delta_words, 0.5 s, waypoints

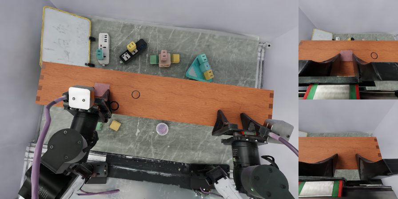R 244 466 -10, 10 34 93, 99 0 -11, 66. L -141 465 56, 13 35 93, 99 -1 -13, 44. Camera 853, 1 100 7, 100 -1 0

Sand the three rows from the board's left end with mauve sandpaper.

R right 3 down 28 near 9 tipnear 6 ccw 1 tipright 3 open 1 L right 61 down 40 near 14 tipnear 7 cw 2 tipleft 2 close 15
